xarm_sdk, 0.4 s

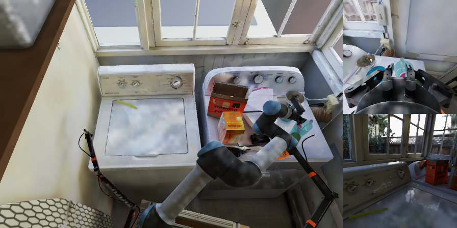R 653 -734 202, 15 -84 -52, -98 -18 0, 36. Camera -60 4 1242, 58 1 -81, 0 -100 -1
arm.set_servo_cartesian([653.5, -733.9, 202.4, -179.9, -58.9, -80.0])
arm.set_gripper_position(360)

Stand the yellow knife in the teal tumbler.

arm.set_servo_cartesian([698.1, -611.6, 232.9, -174.2, -51.7, -85.7])
arm.set_gripper_position(361)
